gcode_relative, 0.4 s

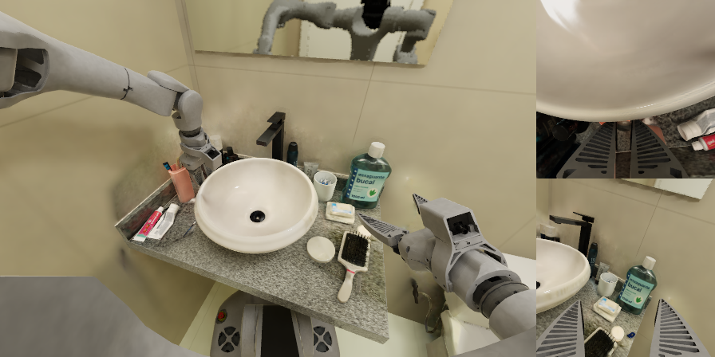R 117 -249 228, 93 3 -36, 15 -94 32, 118. L 389 262 77, 20 7 -98, -81 58 -13, 24. Base. Camera -226 26 594, 78 0 -63, 0 -100 0

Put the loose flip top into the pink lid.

T2 G91 G1 X10.3 Y-6.4 Z-1.3 A0.4 B-0.7 C-1.1 S18.6
